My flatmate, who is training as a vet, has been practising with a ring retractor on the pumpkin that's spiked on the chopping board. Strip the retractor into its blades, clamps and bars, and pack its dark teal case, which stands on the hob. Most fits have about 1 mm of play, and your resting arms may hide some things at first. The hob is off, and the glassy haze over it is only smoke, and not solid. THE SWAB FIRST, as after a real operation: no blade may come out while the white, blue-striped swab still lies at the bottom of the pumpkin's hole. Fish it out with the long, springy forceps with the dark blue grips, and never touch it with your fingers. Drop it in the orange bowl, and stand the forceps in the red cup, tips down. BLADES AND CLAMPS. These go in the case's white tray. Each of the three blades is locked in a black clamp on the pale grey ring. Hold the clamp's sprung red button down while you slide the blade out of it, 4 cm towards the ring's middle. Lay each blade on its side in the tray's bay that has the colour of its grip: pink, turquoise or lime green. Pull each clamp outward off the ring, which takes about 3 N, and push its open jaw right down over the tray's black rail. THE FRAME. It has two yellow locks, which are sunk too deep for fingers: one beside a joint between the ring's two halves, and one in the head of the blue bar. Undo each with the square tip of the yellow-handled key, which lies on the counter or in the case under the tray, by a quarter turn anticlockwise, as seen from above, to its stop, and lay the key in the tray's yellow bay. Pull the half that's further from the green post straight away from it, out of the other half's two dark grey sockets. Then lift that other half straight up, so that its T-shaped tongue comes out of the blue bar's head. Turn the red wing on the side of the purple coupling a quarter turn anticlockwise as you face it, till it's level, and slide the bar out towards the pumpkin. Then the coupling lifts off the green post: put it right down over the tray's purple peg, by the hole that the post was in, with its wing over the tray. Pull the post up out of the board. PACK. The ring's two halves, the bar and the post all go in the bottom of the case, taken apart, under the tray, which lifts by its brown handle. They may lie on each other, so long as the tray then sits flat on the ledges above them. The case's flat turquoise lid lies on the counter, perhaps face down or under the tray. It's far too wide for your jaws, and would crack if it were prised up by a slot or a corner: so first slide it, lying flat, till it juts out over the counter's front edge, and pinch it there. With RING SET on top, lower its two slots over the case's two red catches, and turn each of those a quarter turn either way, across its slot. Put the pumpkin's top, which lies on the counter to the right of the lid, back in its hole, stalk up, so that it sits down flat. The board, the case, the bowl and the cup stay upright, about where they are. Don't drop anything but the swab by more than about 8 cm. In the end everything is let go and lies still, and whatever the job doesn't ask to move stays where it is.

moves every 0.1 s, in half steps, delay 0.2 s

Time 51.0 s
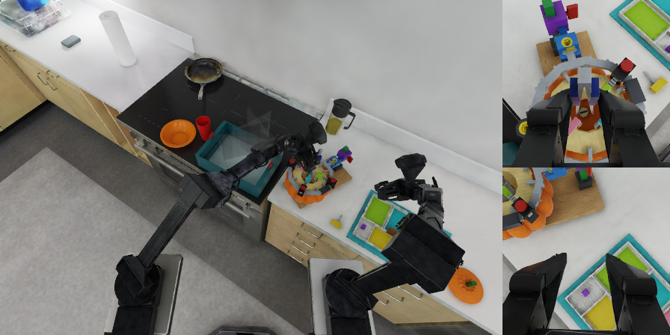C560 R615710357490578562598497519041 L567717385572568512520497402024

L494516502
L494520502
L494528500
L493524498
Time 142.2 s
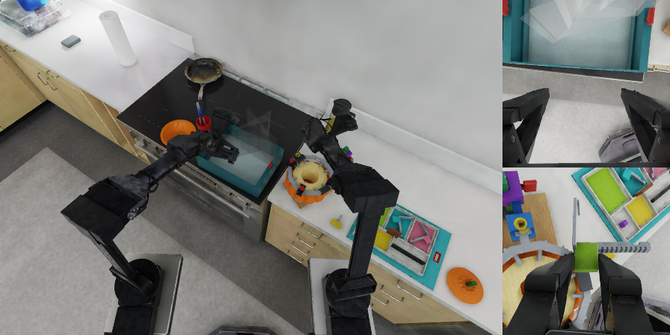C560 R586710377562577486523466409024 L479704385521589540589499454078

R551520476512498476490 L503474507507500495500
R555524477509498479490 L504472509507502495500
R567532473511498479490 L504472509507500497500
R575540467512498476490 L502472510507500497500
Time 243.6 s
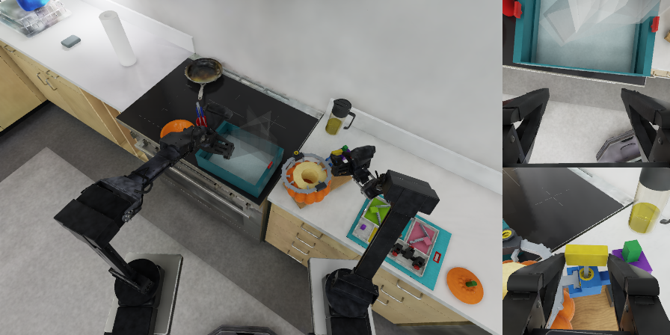C560 R589726401477538590597499525043 L477700386522588543590499456078

R498498501503454501490
R497498499503454501490
R498496501503454501490
R496496501503454501490
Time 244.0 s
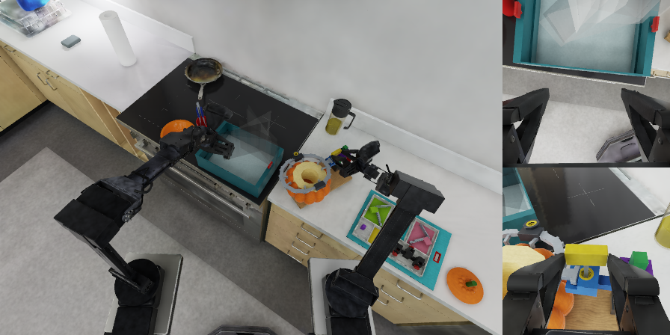C560 R588726401452538579586500552043 L477700386522588543590499456078

R498494501503482501490
R499490503503508501490
R497482503503524501490
R493472503503528501490
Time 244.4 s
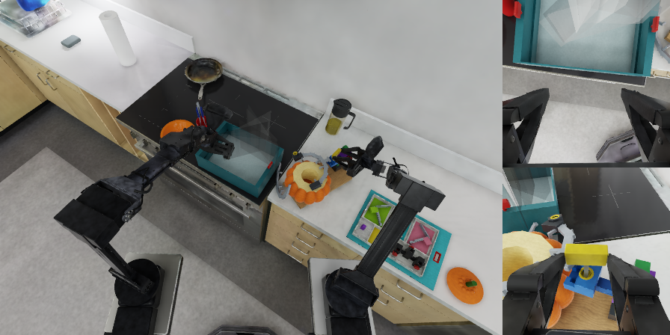C560 R589726400436538567572500569043 L477700386522588543590499456078

R493456505503528501490
R493446505503528501490
R492460501503518501490
R490476502503508501490
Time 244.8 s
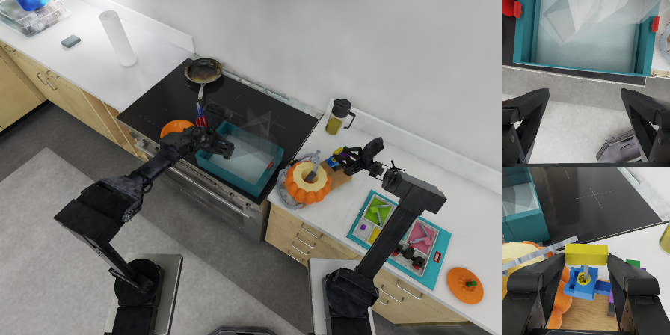C560 R590723401447538576582500557043 L477700386522588543590499456078

R491490499
R493492498
R491492499
R491492499
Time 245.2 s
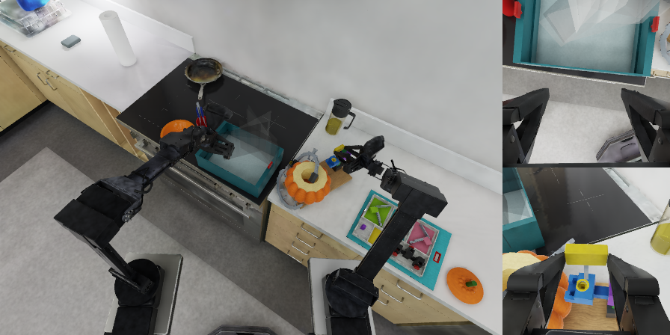C560 R590720401451538579585499553043 L477700386522588543590499456078

R491494499
R496496500
hold
hold
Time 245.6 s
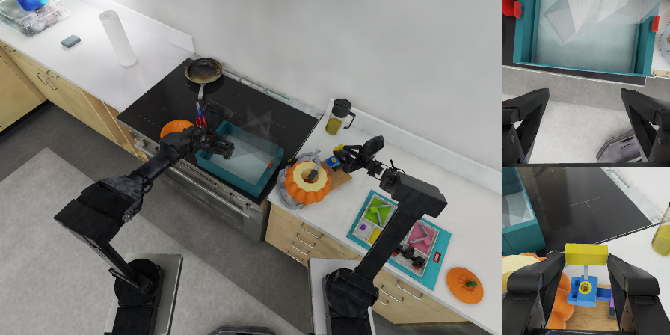C560 R589719401452537579585500552043 L477700386522588543590499456078

hold
R502494499503506486490 L519518488507514502500
R503486497507512474490 L538538475515528505500
R506480493508514465490 L550552464518536508493
R508484488505516464490 L558554461518540508493
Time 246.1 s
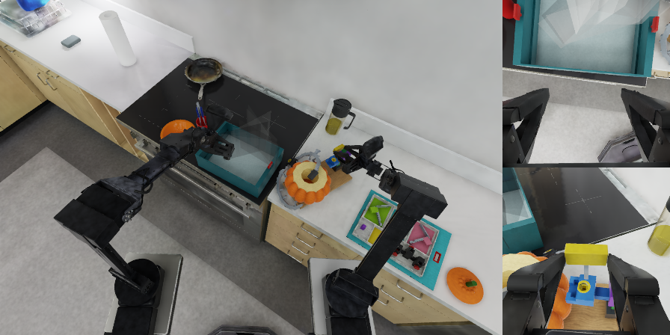C560 R589719401453538580586497551043 L477700386523587544589499455078

R514488482501516463490 L558554461520540507492
R515492477498516462490 L553558460518540508500
R519496471496516461490 L553562459518542508494
R521500466493516464490 L555564458517542506500
